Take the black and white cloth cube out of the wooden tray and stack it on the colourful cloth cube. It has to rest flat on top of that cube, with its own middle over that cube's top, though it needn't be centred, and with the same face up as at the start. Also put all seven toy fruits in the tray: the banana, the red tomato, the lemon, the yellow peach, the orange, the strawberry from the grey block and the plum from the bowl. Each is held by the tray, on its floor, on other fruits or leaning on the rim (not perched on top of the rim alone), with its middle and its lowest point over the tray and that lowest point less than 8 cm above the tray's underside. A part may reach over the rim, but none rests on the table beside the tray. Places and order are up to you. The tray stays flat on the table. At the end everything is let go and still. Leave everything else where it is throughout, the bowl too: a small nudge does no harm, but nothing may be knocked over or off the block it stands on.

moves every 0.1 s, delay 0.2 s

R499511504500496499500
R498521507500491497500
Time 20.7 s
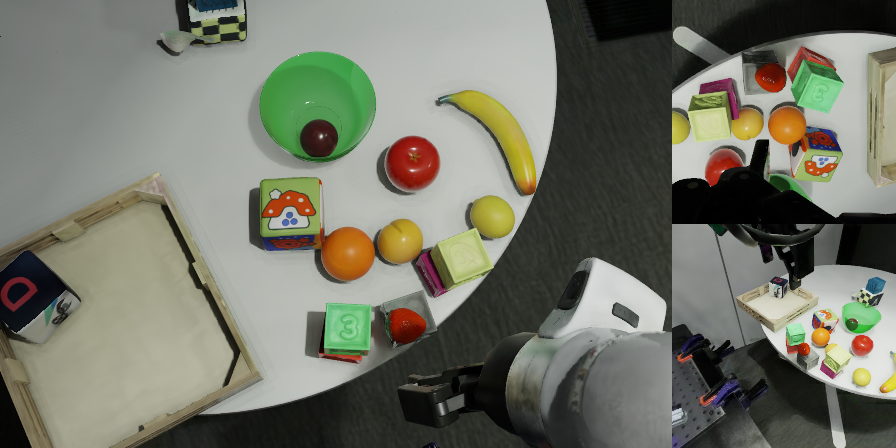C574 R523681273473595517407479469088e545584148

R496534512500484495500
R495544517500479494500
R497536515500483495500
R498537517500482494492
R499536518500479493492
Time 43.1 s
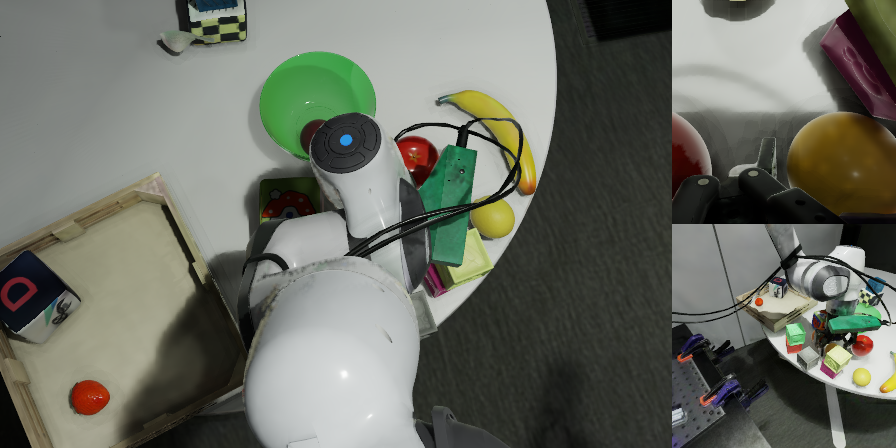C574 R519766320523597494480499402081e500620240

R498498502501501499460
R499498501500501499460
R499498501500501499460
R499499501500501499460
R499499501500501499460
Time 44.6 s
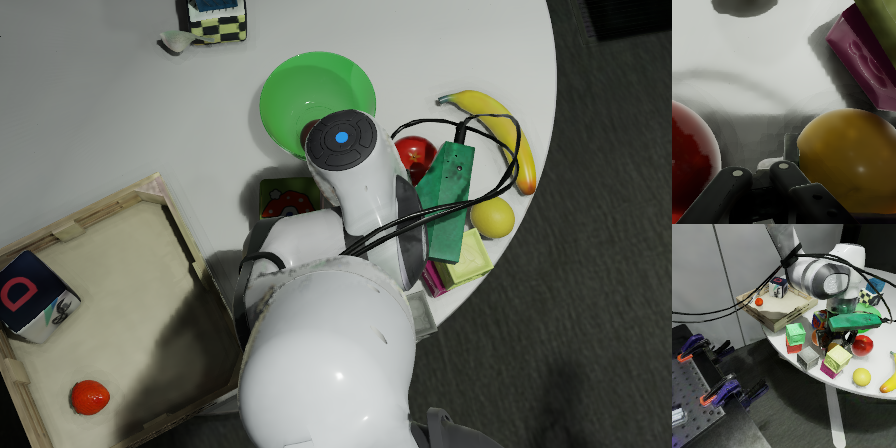C574 R519765321523597495480500402058e499619239

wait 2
R497488501
R494475501
R492454501
R490436500
R480428495501503502490
R471427489501505503490
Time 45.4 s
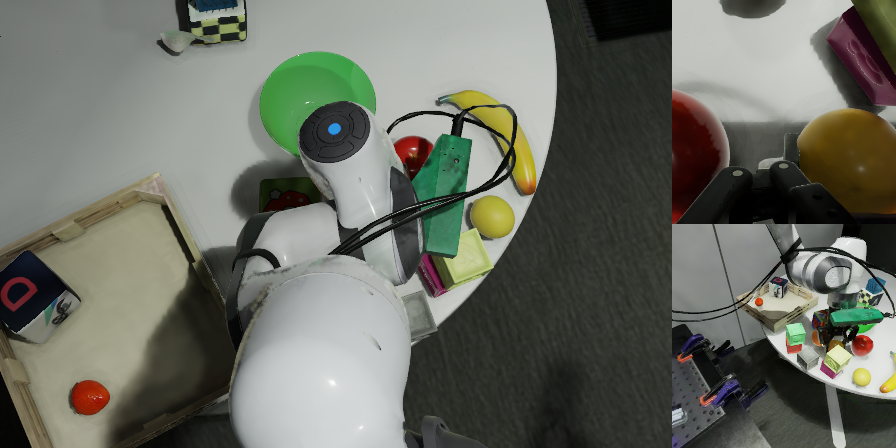C574 R518757323525597495481500402058e499616237

R462445481501506504490
R457462477501506504490
R457477476501507504490
R457488477501508504490
R456494479501509504490
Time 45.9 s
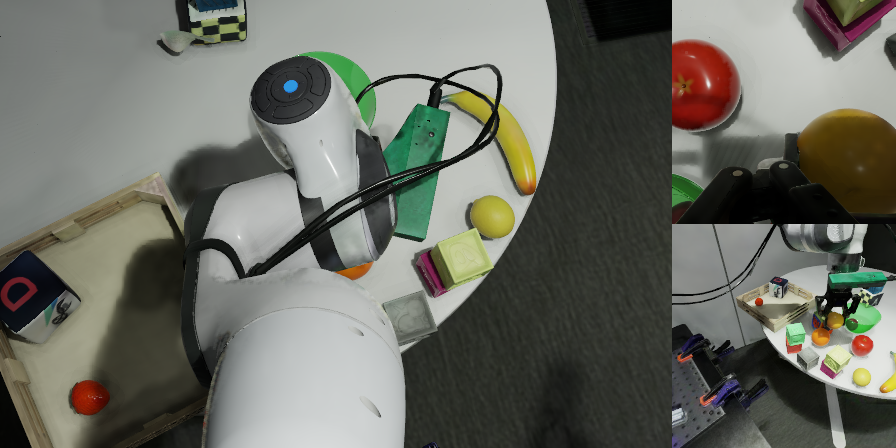C574 R504737321521598495474501403058e498605228

R454496480501509505490
R451498481501510506490
R450499481502510507490
R450499481502510507490
R450501482502510508490
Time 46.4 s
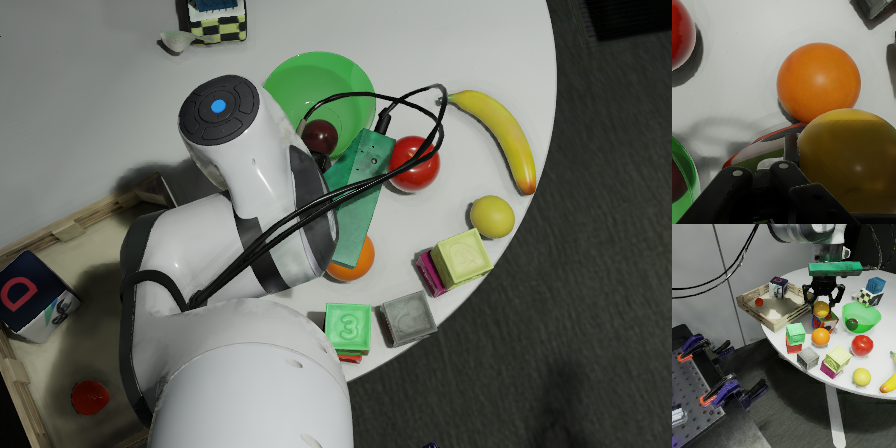C574 R488737316519598495465502406058e494603224

R449502483502511508490
R451503485503511508490
R450505487503511507490
R450507489504511507490
R450509491504510507490
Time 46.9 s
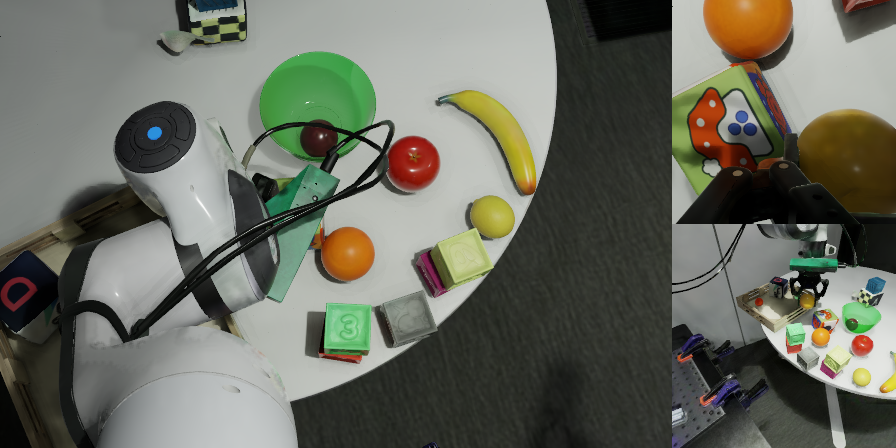C574 R470739310513599495453501411058e490604221

R450512492504510507490
R450515493504510507490
R450517495503510506490
R450519496503509506490
R450521497503509506490
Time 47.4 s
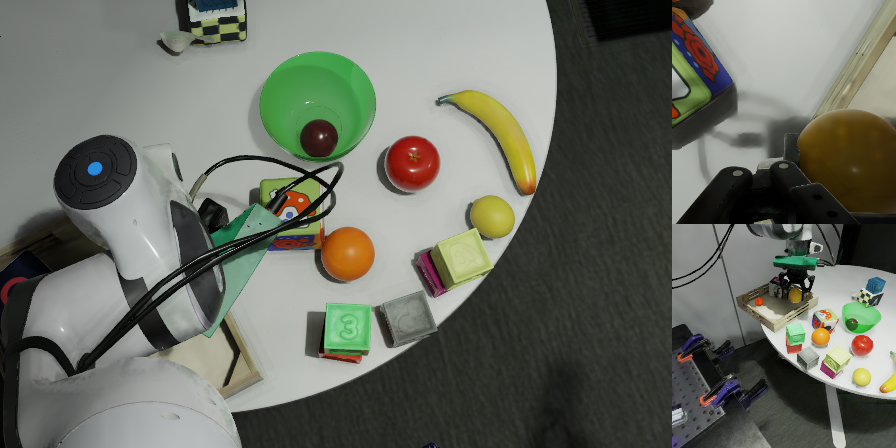C574 R451742304507600496443501418058e485606219

R451522497504508506490
R454528498503508505490
R458532498503507505490
R462533500503506504490
R471528503503505504490
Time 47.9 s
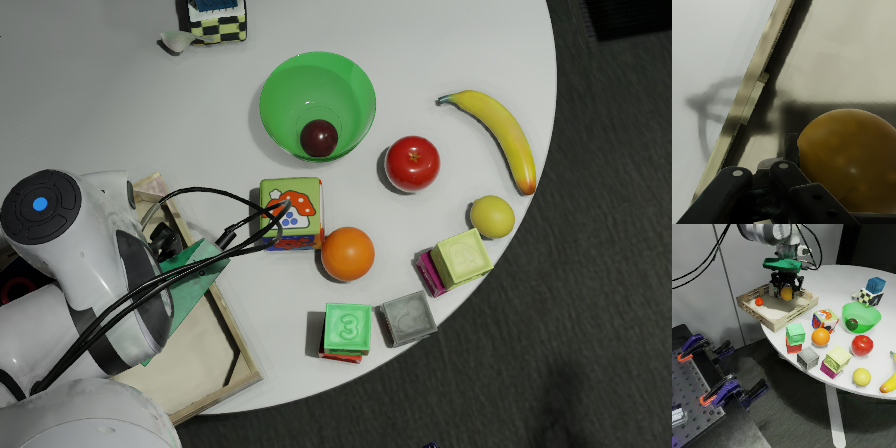C574 R436750301503600498436500423058e479611220

R479526506502503503490
R485523508502502504490
R488521509502502504490
R489519509501502504490
R490517507501502504490
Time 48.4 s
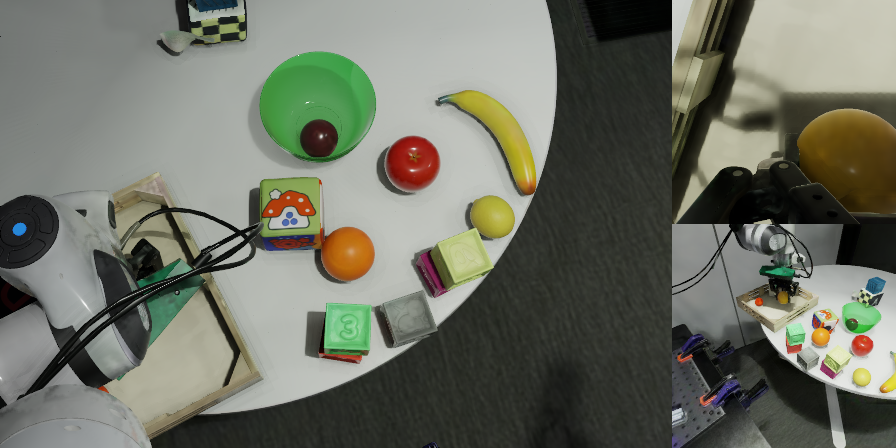C574 R432758300503600499435501424058e475617221

R491515507501502504490
R492514506501502504490
R492512505501502504490
R493507505501502504490
R493502504501502504490
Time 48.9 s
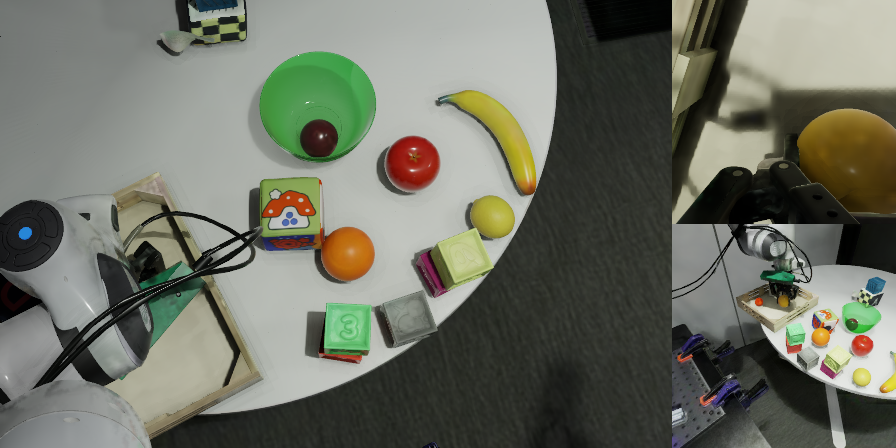C574 R432762300504600498435501424058e474621223

R493501504501502504516
R493500504501502504516
R493501504501502504516
R493501504501502504510
R493501503501502504500
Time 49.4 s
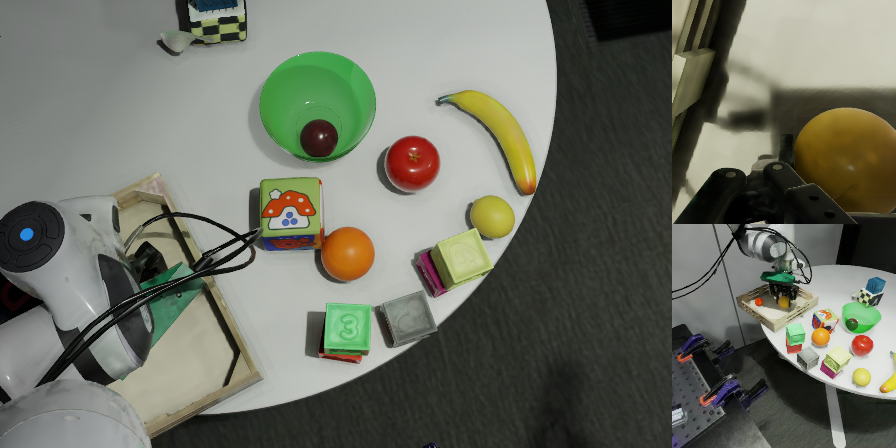C574 R431763301504600499435501424072e474621223

R494501503501502504500
R495501503501501504500
R497501502
hold
hold
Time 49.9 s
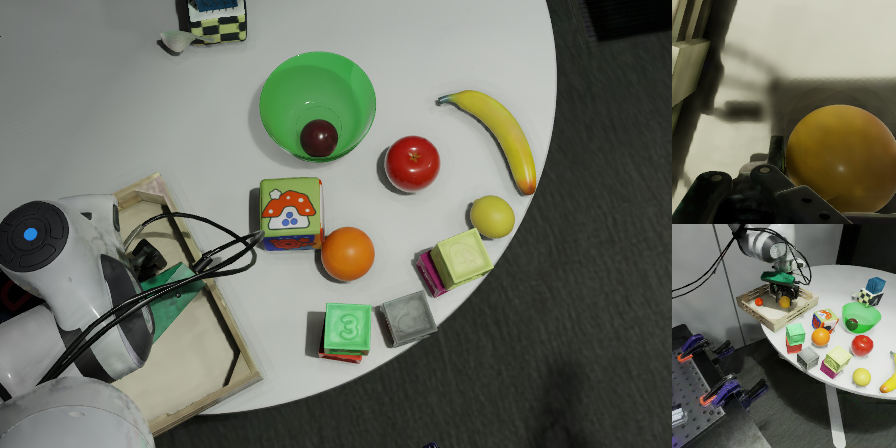C574 R430763302500600500433500426073e474621224

hold
R501501498
R501501498
R502500499
hold
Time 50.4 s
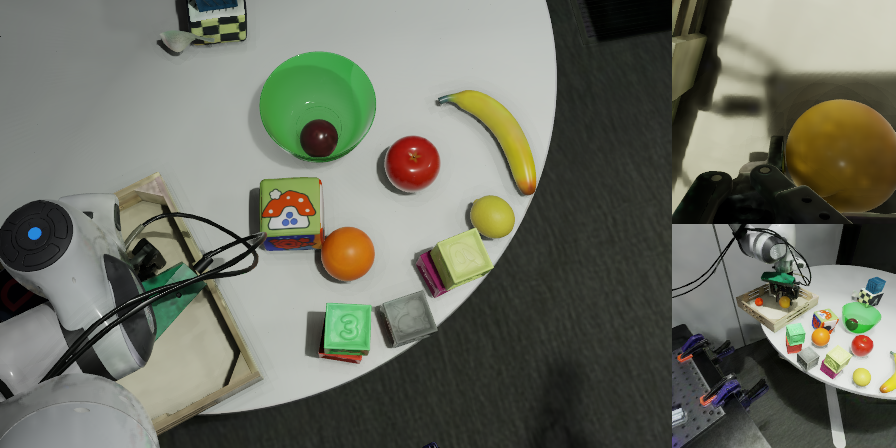C574 R430763302499600500433499426073e475621224

hold
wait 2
R501486499
R502473497
R511456501
R522442503
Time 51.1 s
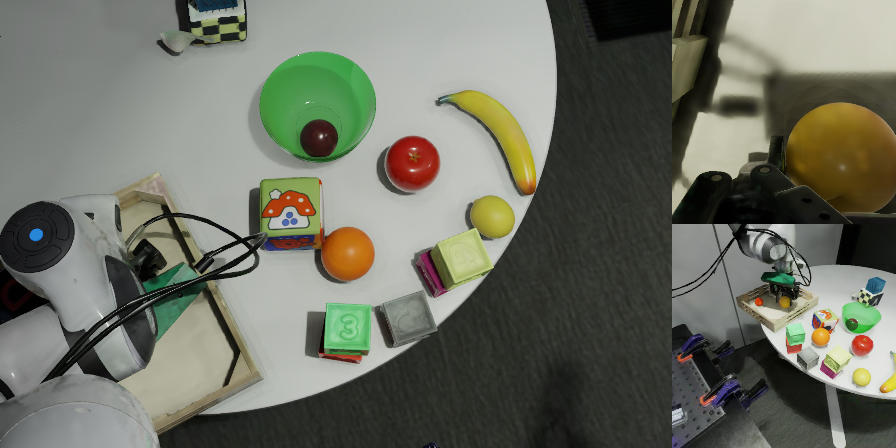C574 R429762302499600500434499425073e476619223

R537447504499501498500
R548457503498501497500
R553470501497501497500
R555481501497501497508
R555486501497501497508
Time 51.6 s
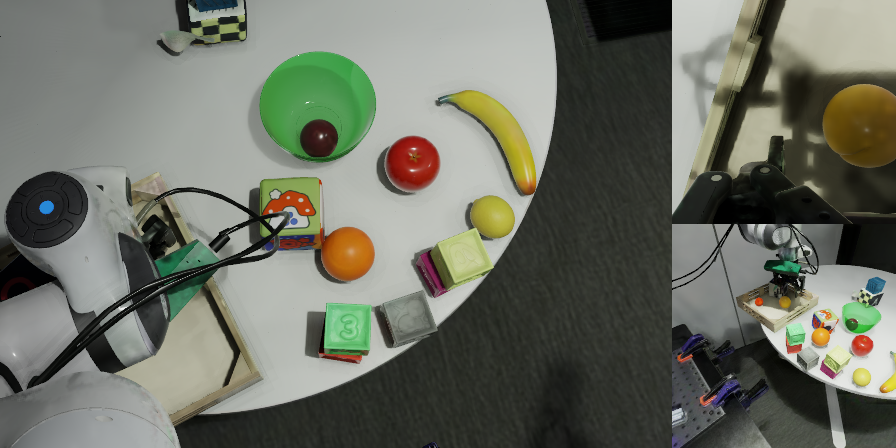C574 R440747307497600502432500427074e482610222

R553488502498501497507
R552489503498501498505
R551489504499501498505
R550489505499501498505
R550490506
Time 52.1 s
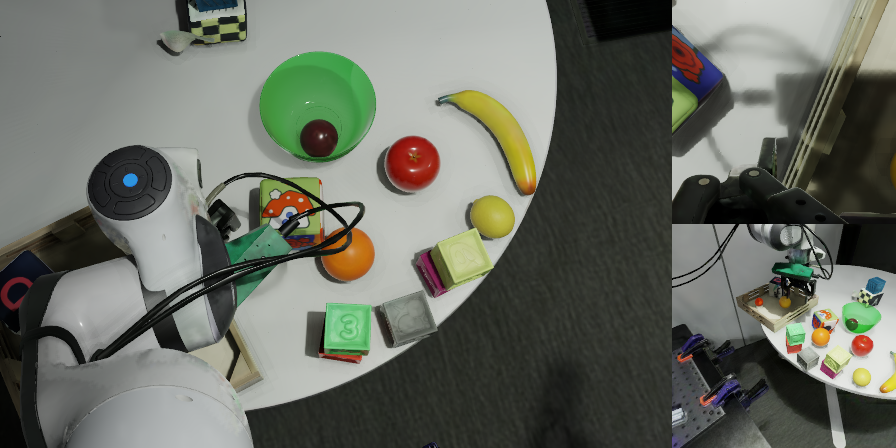C574 R457745309499600500430499428087e489606223

R549491507500501499500
R548492507
R549493507500501499500
R549494507
R547495508500501499500
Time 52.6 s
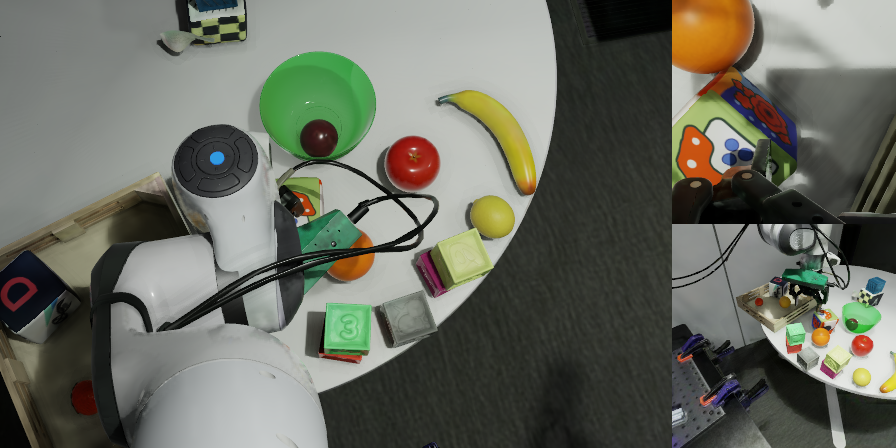C574 R476744313499600499429499430086e495604225

R532494505
R528495504
R523496503501501500500
R523497503
R522497502
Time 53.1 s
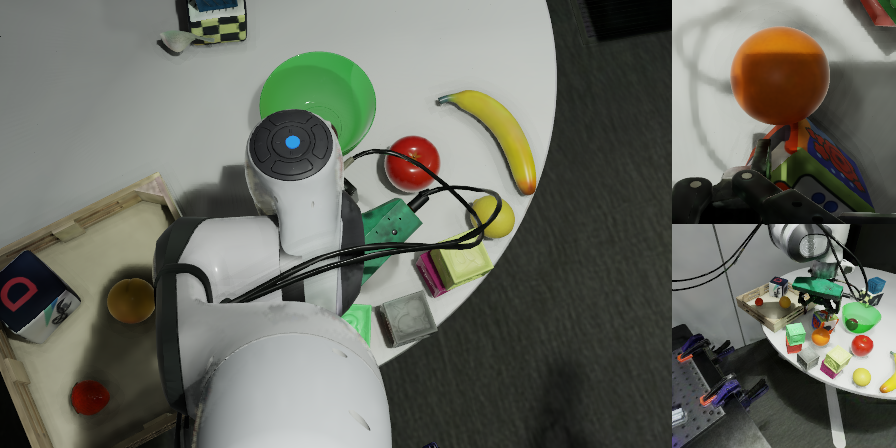C574 R489745316500600499428500430086e500603227

R519496502
R512496501
R509497501
R507498501
R508500501
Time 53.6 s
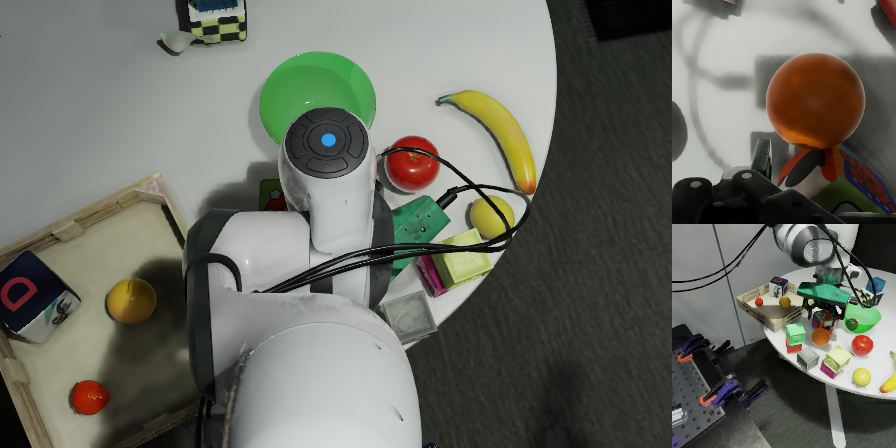C574 R496746317500600500428500431086e502603228

R509501501
R510502502
R508502502
R505502502
R503501502
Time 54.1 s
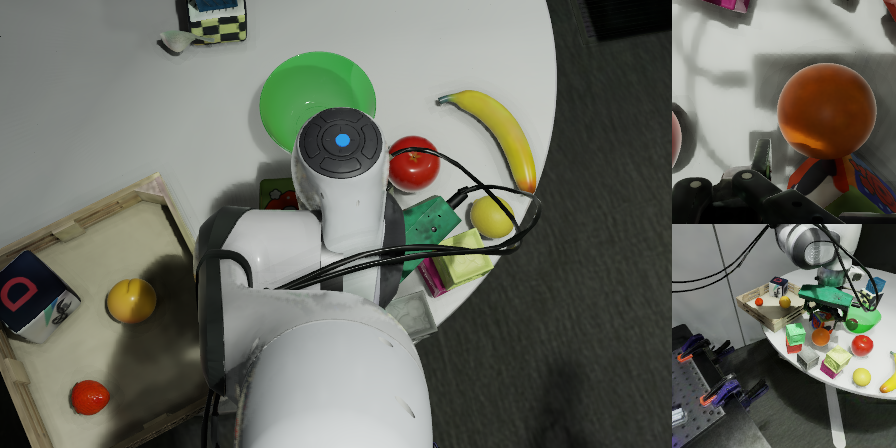C574 R499746317500600500428500431086e503603229

R501501502
R500501502
R500501502
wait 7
R500507500
R502513498
R502525500
R502532501
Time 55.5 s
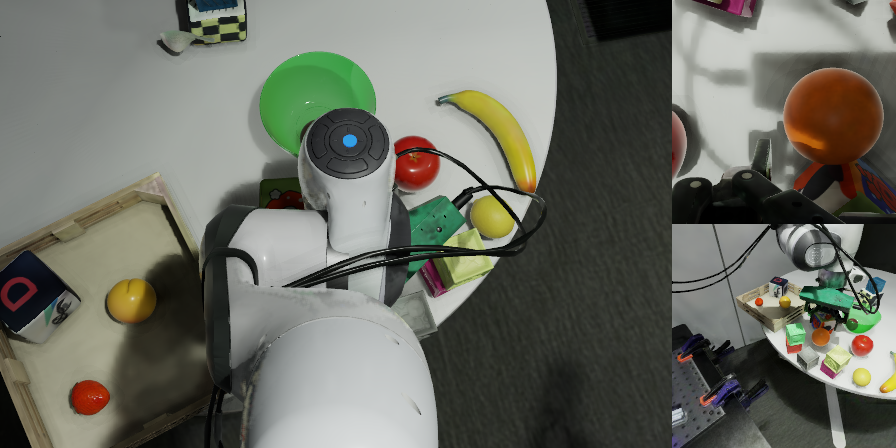C574 R499747317500600500428500431086e503605230

R501527502
R500526503
R499522504
R499520504
R499518504
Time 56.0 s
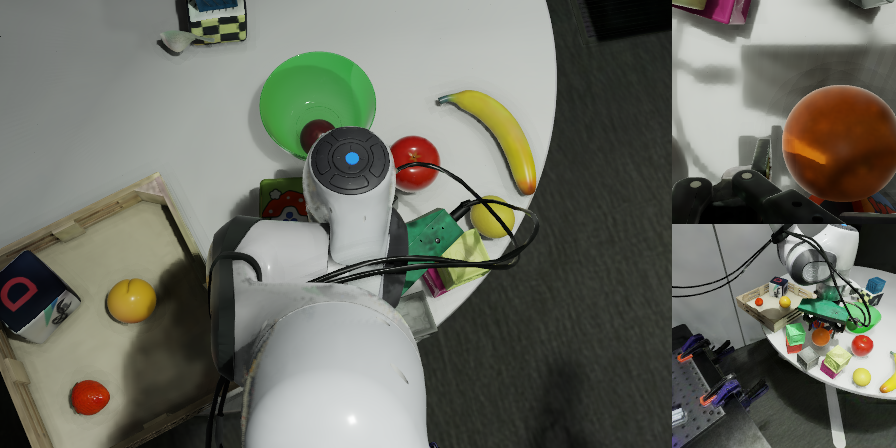C574 R500758317500600500427500431086e502610234

R499515504
R499512504
R499508503
R500506502
R500506500
